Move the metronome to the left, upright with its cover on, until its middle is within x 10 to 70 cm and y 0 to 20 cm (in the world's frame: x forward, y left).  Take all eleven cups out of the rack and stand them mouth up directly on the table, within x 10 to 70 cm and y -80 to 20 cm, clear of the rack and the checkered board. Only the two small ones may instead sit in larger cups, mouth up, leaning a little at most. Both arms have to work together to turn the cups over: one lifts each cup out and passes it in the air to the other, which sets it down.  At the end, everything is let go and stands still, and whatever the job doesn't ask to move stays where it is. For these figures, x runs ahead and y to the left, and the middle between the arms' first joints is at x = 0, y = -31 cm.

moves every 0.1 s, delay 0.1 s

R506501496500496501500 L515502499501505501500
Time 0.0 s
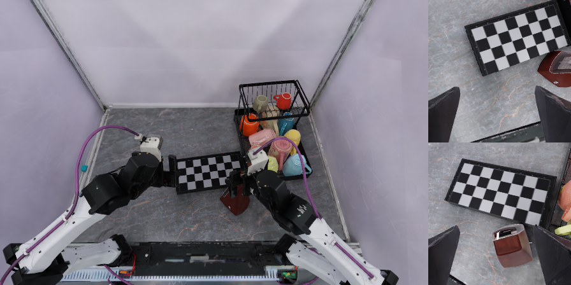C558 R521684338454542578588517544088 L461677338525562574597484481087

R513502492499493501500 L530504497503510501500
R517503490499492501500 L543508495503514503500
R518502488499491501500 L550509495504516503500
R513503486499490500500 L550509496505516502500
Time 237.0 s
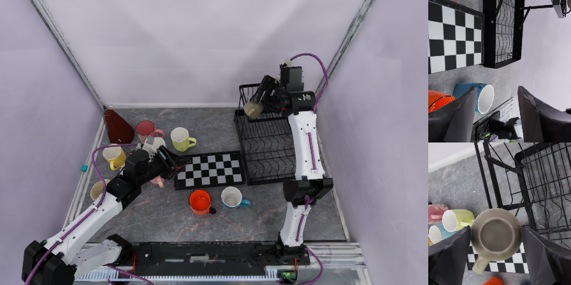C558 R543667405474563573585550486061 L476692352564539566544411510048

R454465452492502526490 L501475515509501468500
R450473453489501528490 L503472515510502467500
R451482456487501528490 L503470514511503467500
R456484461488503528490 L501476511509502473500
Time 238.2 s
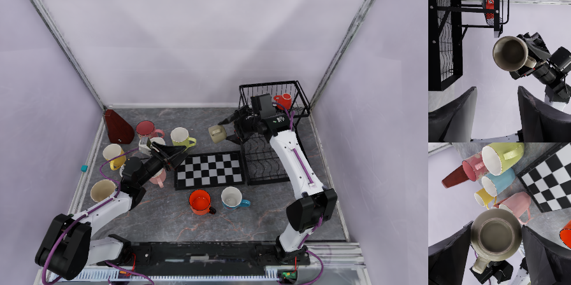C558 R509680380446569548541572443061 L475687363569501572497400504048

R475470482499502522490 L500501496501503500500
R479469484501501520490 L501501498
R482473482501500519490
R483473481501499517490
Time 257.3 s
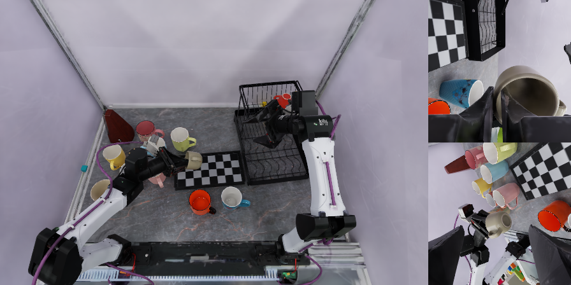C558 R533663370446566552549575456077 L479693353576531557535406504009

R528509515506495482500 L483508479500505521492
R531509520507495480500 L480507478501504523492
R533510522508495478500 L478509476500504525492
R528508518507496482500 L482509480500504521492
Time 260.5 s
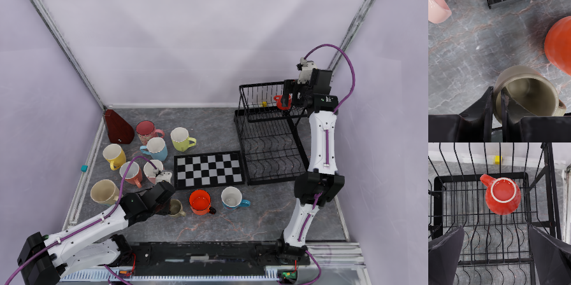C558 R580674417492557582600503508077 L455728323514586549599493485008

R506505504 L491517496498500506492
R505505503 L490517496498500506492
R503505501 L491515496498500506492
R502505500 L491513496498500506492
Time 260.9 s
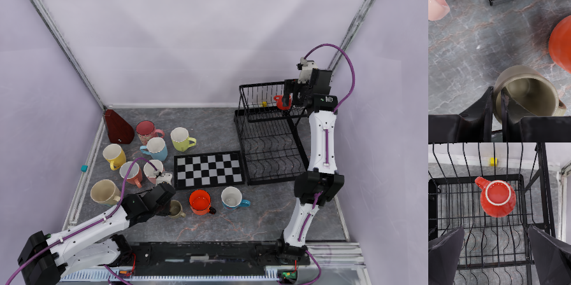C558 R582674418494556582600501507077 L455730323513586549599493485008

R500503500 L492510497499500505492
L492509497499500505492
L492509497499500505492
R499498499 L492509497499500505492
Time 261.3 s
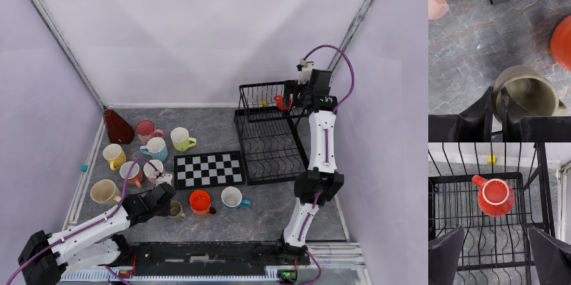C558 R582676418495557582600500506077 L454731323513586548599494485008

R499498499 L492508497499500505492
R499498499 L494505498499500504492
R499498499 L497502499
R499498499 L498501499
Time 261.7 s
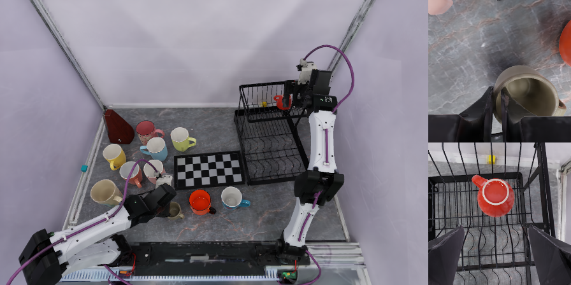C558 R582676418495557582600501506077 L453733323510587548599497485008

R499498499 L498500499
R499498499
R499498499
R499498499
R499498499
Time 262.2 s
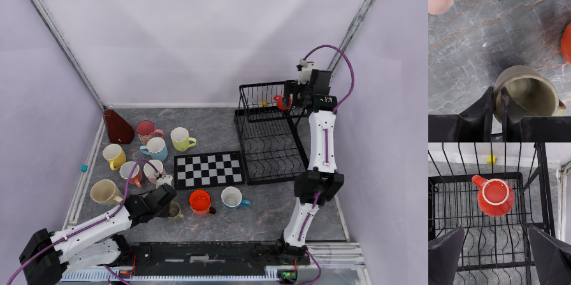C558 R582676418495557582600501506077 L453733322509587548599498485009

hold
hold
R499498499
hold
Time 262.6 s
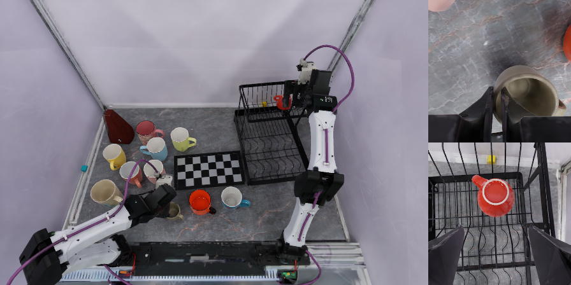C558 R582676418495557582600501506077 L452734322509588547599498485009

L501499501
hold
L502499500
L502499500
L502499500
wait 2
R498502507 L503502501501500498492
R497506515 L505506502
R496510523 L504509502
R495517529 L503513501
R494527530498501501500 L500515499
R494531528 L499514498499500500492
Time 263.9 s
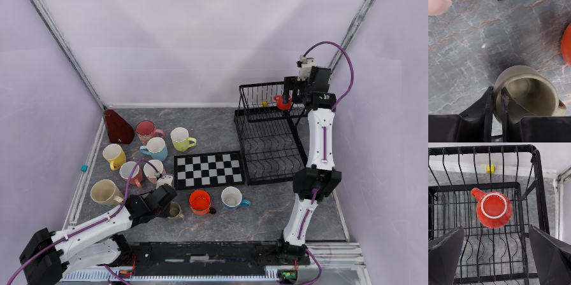C558 R582675423495554584600499506077 L453735323510587548599497485009

R497530521498501501500 L500510499
R501524519 L501507500
R502520515 L501507499499500500514
R502521513 L500507499499500500505
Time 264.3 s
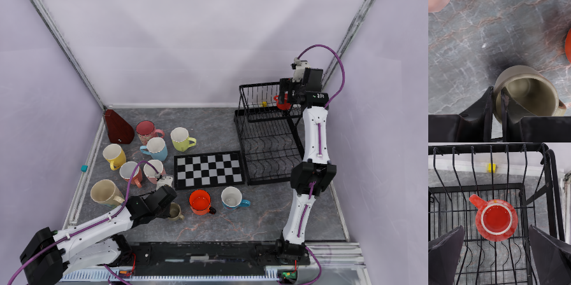C558 R581683428495557582600500507077 L453736322509587548599498485009

R502520511500501501500 L500506498499500500518
R502517508 L499505498499500500509
R502508507 L495494494497501502509
R501507506 L491483490495501504500
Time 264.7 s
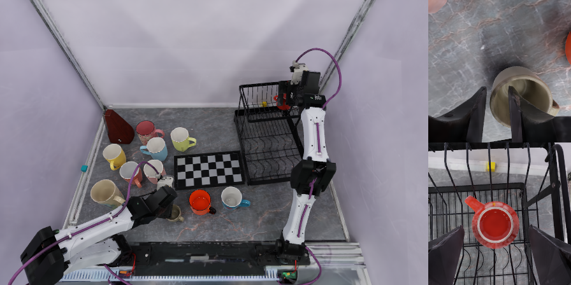C558 R582688430494557582600500507077 L453737323510587548599497485026

R500504505500501500487 L495468494497500501500
R500502505500501500487 L500453499499500497500
R501502504500501500490 L505447504502499493500
R501502504500501501486 L505447504500498488500
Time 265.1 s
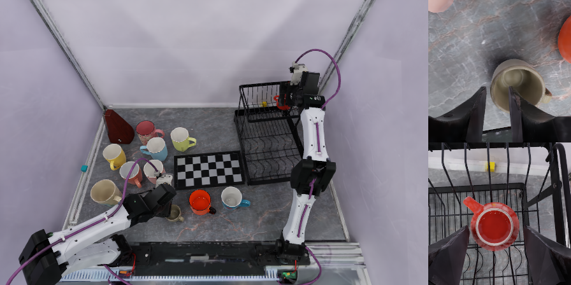C558 R582688430495557582600500506065 L453730322511587547599496485026

R501505503499501501486 L503450503499498484500
R501506503499501501490 L502459501498498485500
R501506502499500500476 L505460503499499481500
R500506501499500500476 L510460506499499479500
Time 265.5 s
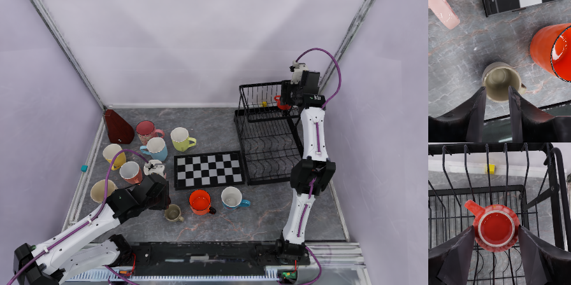C558 R582687431495557582600500506052 L455717325522584550598481489026

R501506501499500500477 L511459511500498475522
R500505501 L515457515502498472522
R500498499498501501490 L519458517503498469517
R498492496496501502490 L522457520504498468500
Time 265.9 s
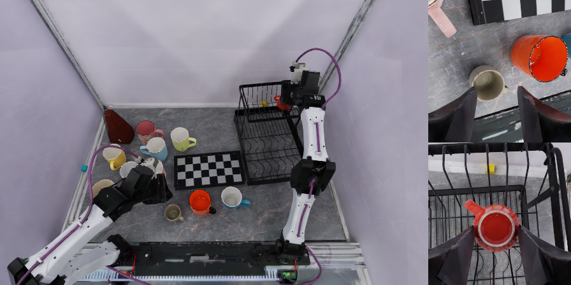C558 R582687431495557582600500506052 L455710329535579550592462495047

R492478493498503506490 L523461520504499469500
R486466490502504510490 L522464518505499471500
R481458487505505512490 L520470515504500475500
R472452482506505514490 L518474513504499476500
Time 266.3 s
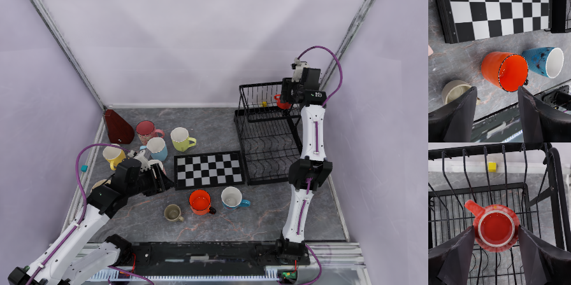C558 R581686431495559580600506502052 L460702335551567555580440499048

R465446477506505516490 L516474514503499477500
R461440473507504518490 L515475515503499477500
R471440475508503513490 L512477511504500482500
R472436468508504514490 L513478512504500482500
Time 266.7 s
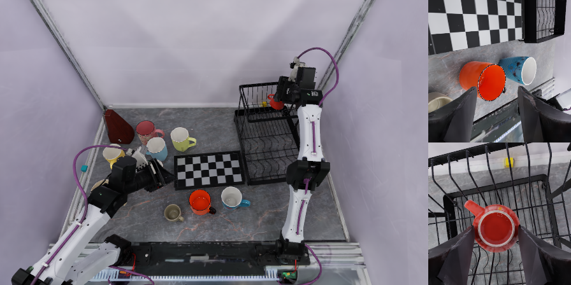C558 R573684429491560579598520496052 L463698340560556558568426501048

R471439463505504515490 L513479513503499481500
R468446460502504517490 L512479515503498480500
R463452455499503518490 L512477518503498478500
R461456452497502520490 L513475519504498476500
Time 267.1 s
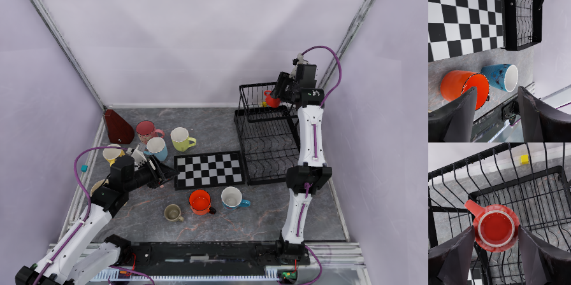C558 R567675423489559580594532490052 L465696343566546560556417502048

R466458453497502518490 L512474518505498478500
R465460450495502519490 L512473518505498477500
R464463449493501520490 L512470519506498475500
R466467454494501518490 L511472517506498478500
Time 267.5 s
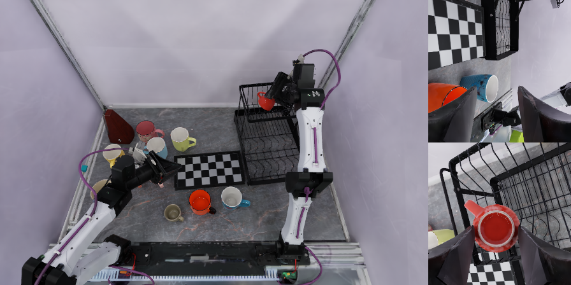C558 R558670414484562577588545482052 L468693349570533563540408504048

R463465453494501520490 L510472517506498477500
R461464451494501522490 L511468518506497475500
R463466454495500520490 L509470515506498478500
R459471455494499521490 L509469515507498477500
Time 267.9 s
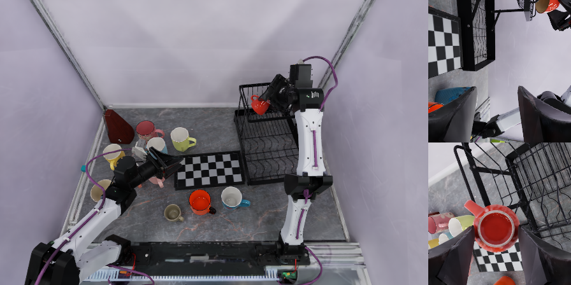C558 R550667406477566571579556474052 L471691355572519567521402504048

R457476457494500522490 L508464516508496475500
R464480463495500519490 L507466513508497478500
R460481464495500520490 L507476510506498483500
R459477468498500521490 L506484508504498487500
